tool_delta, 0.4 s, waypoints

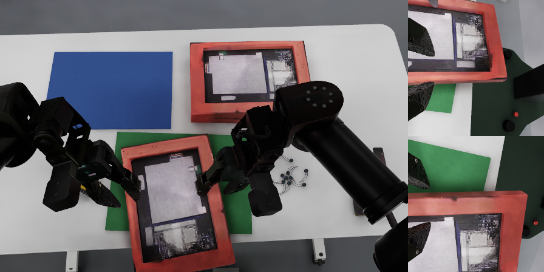R 38 834 211, -32 93 -20, -92 -35 -16, 53. L -152 786 180, 38 87 -33, -93 34 -17, 40. Camera 859, 2 92 39, 100 -2 0

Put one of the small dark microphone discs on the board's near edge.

R498499497500500500501 L500500500500500500499
